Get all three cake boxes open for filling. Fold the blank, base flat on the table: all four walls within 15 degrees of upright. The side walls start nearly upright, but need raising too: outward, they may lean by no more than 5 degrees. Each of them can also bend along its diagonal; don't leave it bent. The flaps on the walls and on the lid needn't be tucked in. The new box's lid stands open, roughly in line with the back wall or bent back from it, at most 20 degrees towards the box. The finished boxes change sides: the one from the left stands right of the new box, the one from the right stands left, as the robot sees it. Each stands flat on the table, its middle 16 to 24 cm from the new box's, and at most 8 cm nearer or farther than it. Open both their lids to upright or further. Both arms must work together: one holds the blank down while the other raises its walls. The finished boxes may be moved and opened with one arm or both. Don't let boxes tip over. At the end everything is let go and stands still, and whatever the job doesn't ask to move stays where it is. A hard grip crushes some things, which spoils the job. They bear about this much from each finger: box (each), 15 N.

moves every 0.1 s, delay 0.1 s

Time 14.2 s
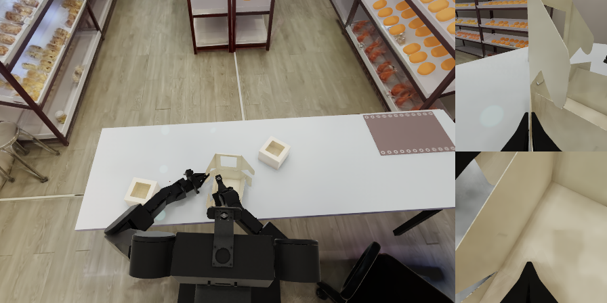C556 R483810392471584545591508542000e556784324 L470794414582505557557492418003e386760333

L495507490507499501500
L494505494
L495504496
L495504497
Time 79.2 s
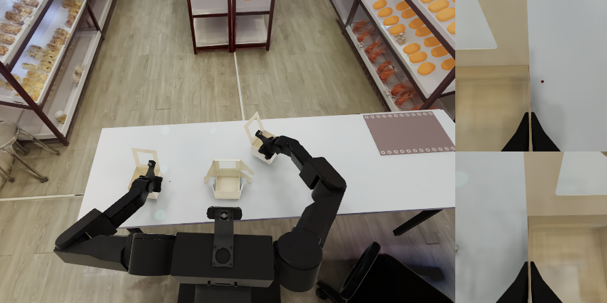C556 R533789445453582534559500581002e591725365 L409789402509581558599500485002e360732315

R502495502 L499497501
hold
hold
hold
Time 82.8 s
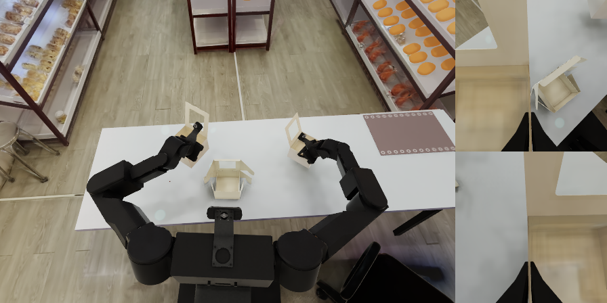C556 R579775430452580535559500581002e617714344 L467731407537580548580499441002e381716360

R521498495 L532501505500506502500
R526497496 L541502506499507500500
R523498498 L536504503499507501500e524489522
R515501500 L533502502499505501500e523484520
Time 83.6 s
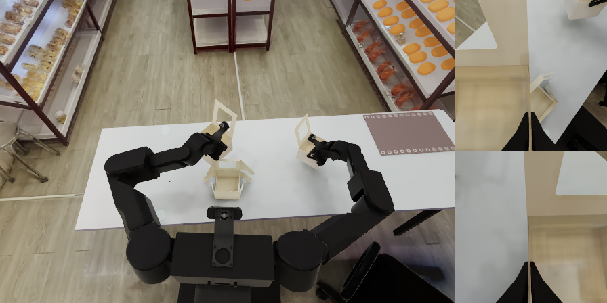C556 R588774427452581535560500580002e619712340 L491729406543580541570499429002e397706374

R502502501 L533502495500501501500e530483518
R501502501 L544501490500504502500
L536503491500504501500
R498501501 L531506491499503501500
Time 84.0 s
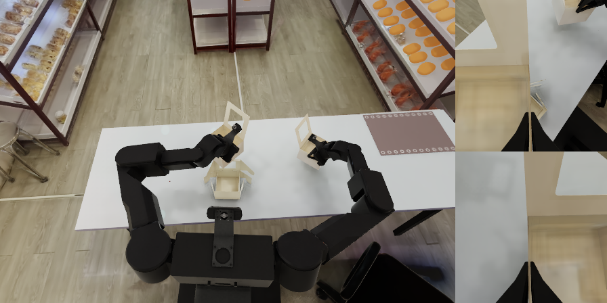C556 R589774427453581535560500580002e619712340 L501728404544580541569499428002e406702379

L533504491
L543503487501503501500e543487515
L535503489501504501500e534486511
L529503491500503502500
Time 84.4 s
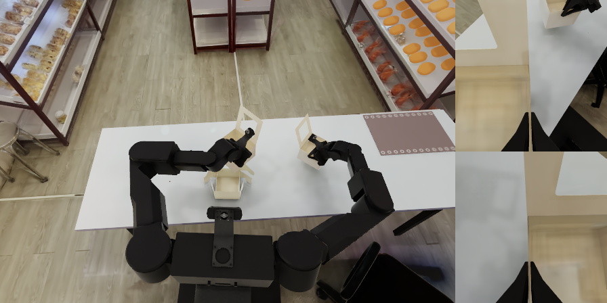C556 R589774427453581535560500580002e619712340 L515729398545580540567499426002e419700383

L532504491
L543505485499503501500
L534503487500503501500
L530504491500502501500
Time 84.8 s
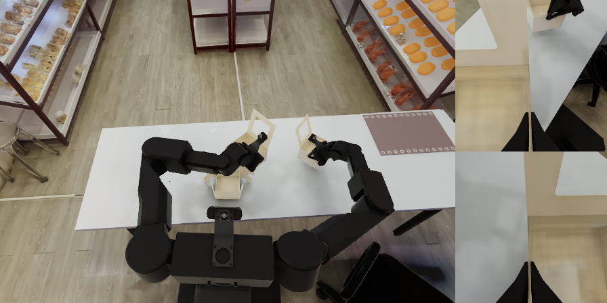C556 R589774427453581535560500580002e619712340 L526729393546580538565498424002e431698386

L533505492
L542505487501502501500e546492503
L533504488501503501500e536491501
L528510491501502502500
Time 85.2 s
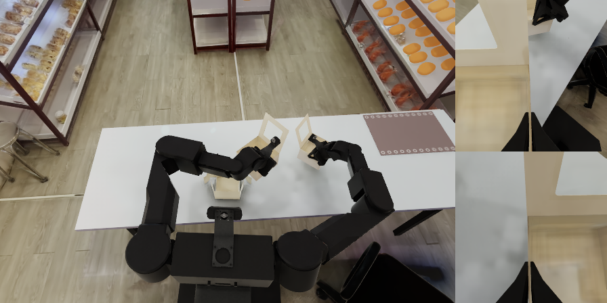C556 R589774427453581535560500580002e619712340 L537730388547580537563498423002e443697386

L530518492
L538524486500503502500
L527517488500503501500
L516528494
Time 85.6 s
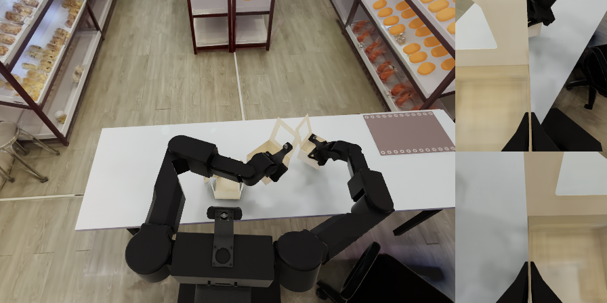C556 R589774427453581535560500580002e619712340 L547733384547580537562500421002e454696386

L515536496
L515541493497500502500
L513541492
L509541496
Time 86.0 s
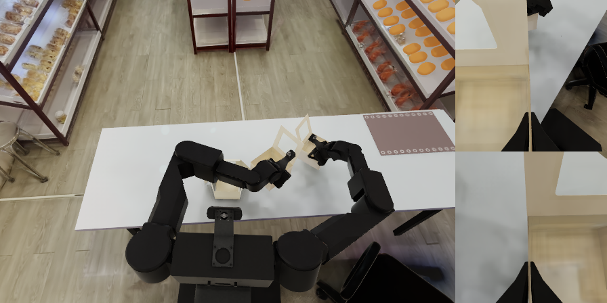C556 R589774427453581535560500580002e619712340 L550742383547580537562499422002e458703385

L505542497
L504544496
L504542498e504536493
L502542498e503535493
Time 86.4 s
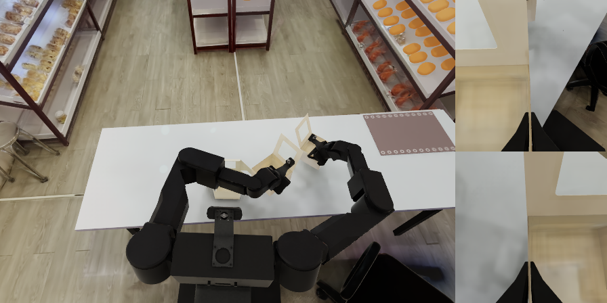C556 R589774427453581535560500580002e619712341 L552755383548579537562500421002e459713384

L501545496498499502500
L502544499
L501541500
L499544499
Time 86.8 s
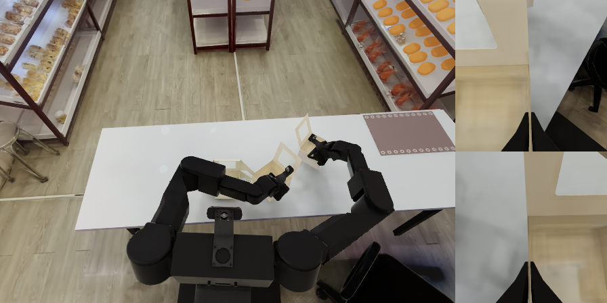C556 R589774427453581535560500580002e619712341 L553769382548580537561499421002e459724382

L499544501
L497544501e498533488
L496540501e497530488
L496534500498498502500
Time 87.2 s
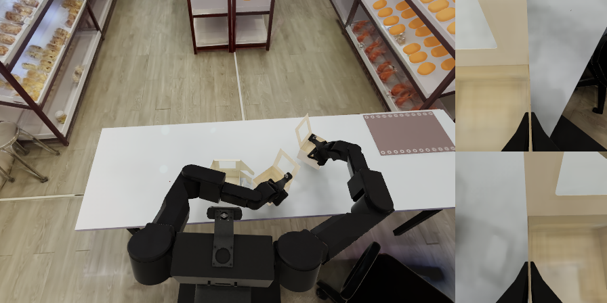C556 R589774427453581535560500580002e619712341 L554781382548579537561500421002e459733379

L497524502
L497521501
L498521500
L497522499
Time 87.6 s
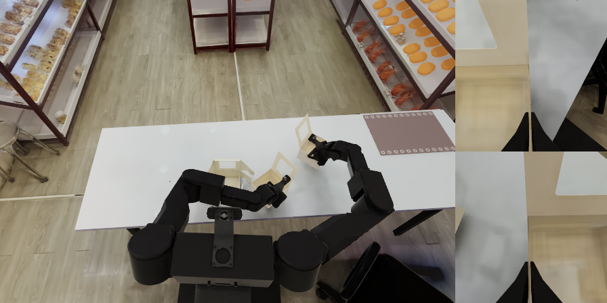C556 R589774427453581535560500580002e619712341 L553787383548580537562499421002e459737377

L497517499
L497516499
L498516499
L498518499
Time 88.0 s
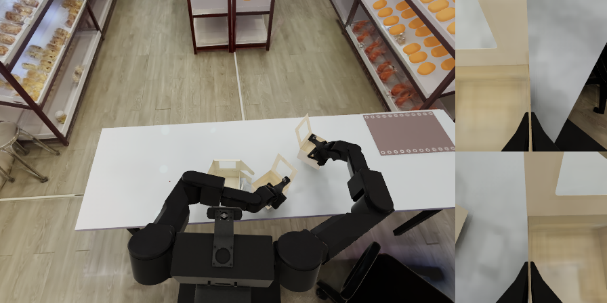C556 R589774427453581535560500580002e619712341 L553790383548580537562499421002e459739376

L498518499e498515493
L498517499e498515492
L497516497497499501500
L497510500
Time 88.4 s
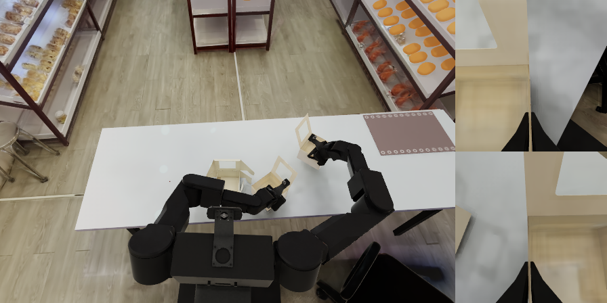C556 R589774427453581535560500580002e619712341 L553794382548580537561500421002e459742375

L497506502
L498507501
L499507500
L499507500
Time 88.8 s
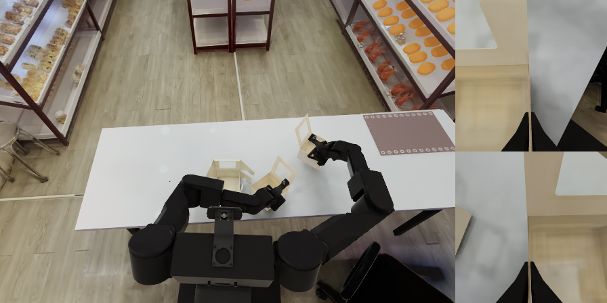C556 R589774427453581535560500580002e619712341 L553794382548580536561500421002e458743375

L499506499
L500504499
hold
hold
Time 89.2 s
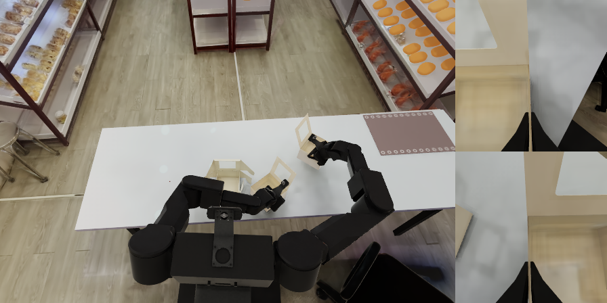C556 R589774427453581535560500580002e619712341 L552796382547581536562500421002e458744374

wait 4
L501501499
L501502499
L501504499
L501504500
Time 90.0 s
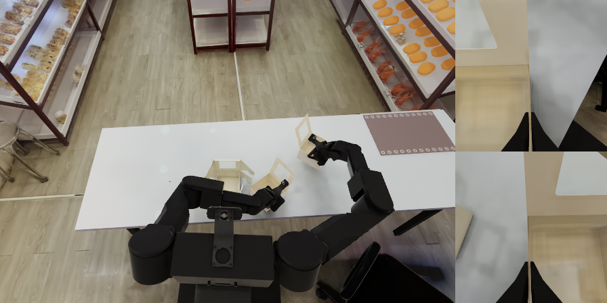C556 R589774427453581535560500580002e619712341 L552797382546581536562500421002e458744374

L501502500501500500515
L500501499501500500515
L501500498500500500510
L501500498
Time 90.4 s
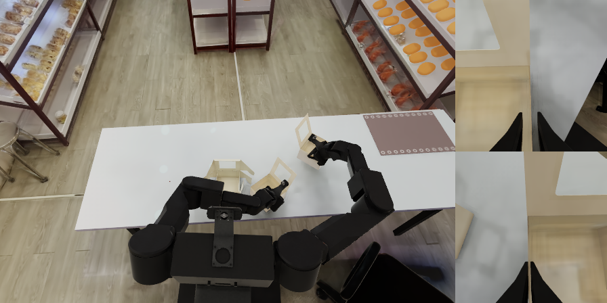C556 R589774427453581535560500580002e619712341 L552797383547581537562500421015e458744374

L501500498
L501500498
hold
L501500498500501500517
L501500499500501500517
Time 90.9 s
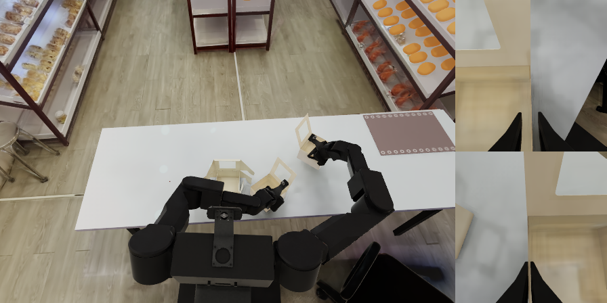C556 R589774427453581535560500580002e619712341 L552797383547581537562500421020e458744374

L500500499500500500510
hold
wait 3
L499487499
L498474498
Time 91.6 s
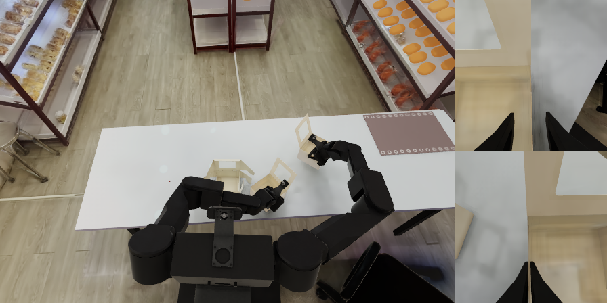C556 R589774427453581535560500580002e619712341 L552797383546581537563500422033e458744374

L499461495
L497454498502502499500
L498465500502502498500e494488507
L495468499502501498500e492490505
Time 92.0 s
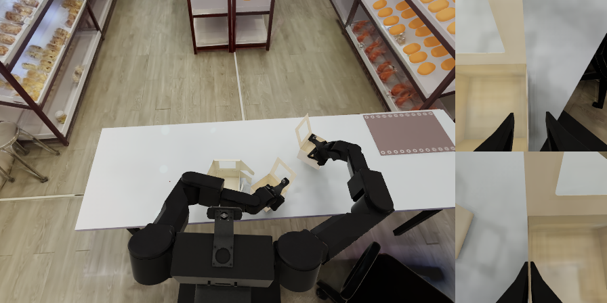C556 R589774427453581535560500580002e619712341 L551787380545582536562500421033e458739376

L488468497
L488463493
R489490501500499500500 L479468500503500498500
R477480502 L468481503503498498500
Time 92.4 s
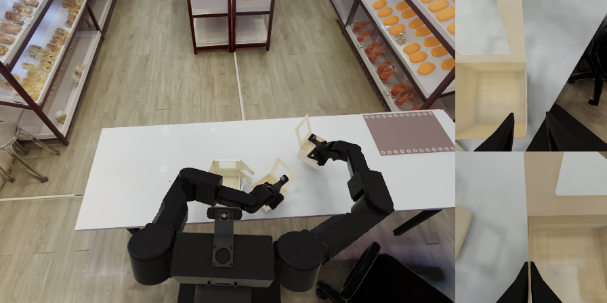C556 R589774427453581535560500580002e619712341 L548778377545582535562499422033e456736378

R465472502501496502500 L457495504502495500500
R472479499501495501500 L470495503502497500500
R475482501500497501500 L474494498501499500500e475502499
R472480500499498500500 L468494499502498499500e471502498
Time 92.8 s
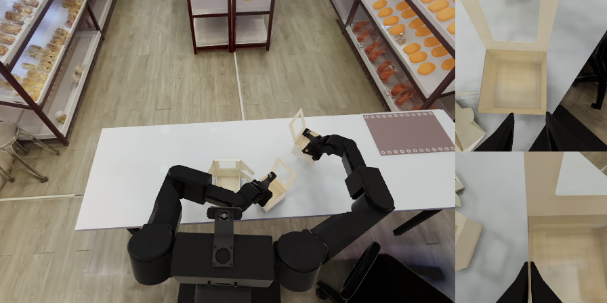C556 R581766429453581535558499581002e619710341 L536774379545580539567499425033e446734380

R466474501501496500500 L459497501501496499500
R470480500501495501500 L469499499
R472482500500496501500 L472498497501498500500
R473480500 L468497497501497499500
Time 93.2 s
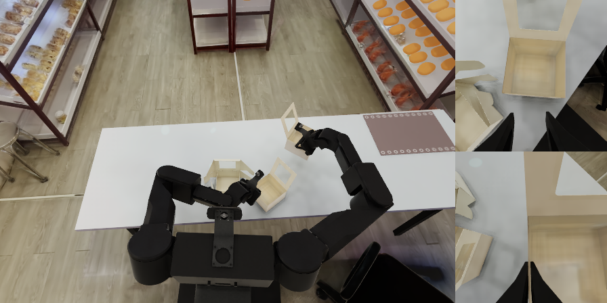C556 R571758430452581533557499582002e617708344 L524772380543579543570500429033e434734380

R467474500501496501500 L459499498501496500500
R472480499501496501500 L469499499
R473483499500497501500e493502508 L473499495500499500500
R472481499500497501500e492502509 L468498496500497500500
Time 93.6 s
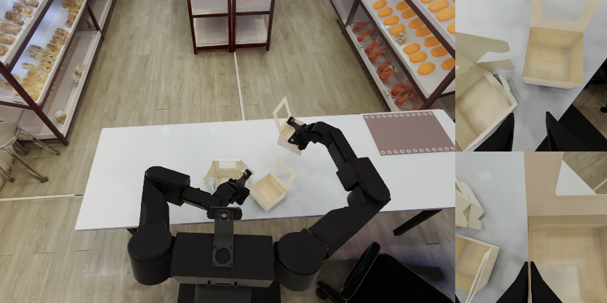C556 R562750432452582532555499584002e615706347 L511771381542578546573501432033e423733378

R464476501501496503500 L459498498500496500500e459504484
R471484499500496501500 L470499498e468505486
R472482500500497501500 L471500496499497499500
R471483501500498501500 L468494499502496499500
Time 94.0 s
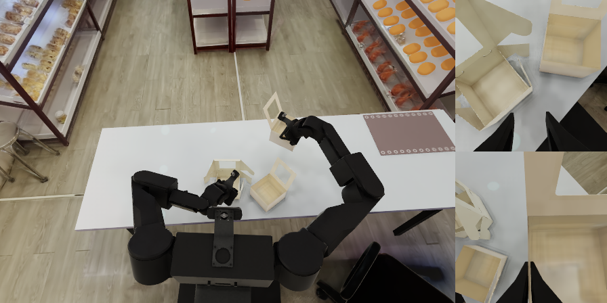C556 R552744433451581531553500585002e612706351 L499772381539578548576502435033e411734374

R463481501501496501500 L460495500501495499500
R469486498500496501500 L470497499500497499500
R470489499500496500500 L472497498500497499500
R470491501 L469495498501496499500
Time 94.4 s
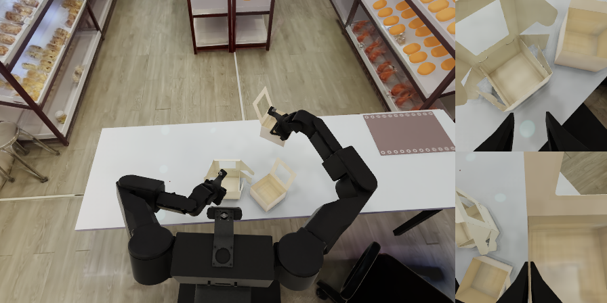C556 R541738435450581530550499587002e607704357 L487771382537577551579502439033e399733368

R461489502500497501500 L460496499500495499500e459499468
R468493499500496501500e484503513 L470497498500497499500e469501473
R471497499499497500500 L470497499500495499500
R470497501 L469495499501496499500
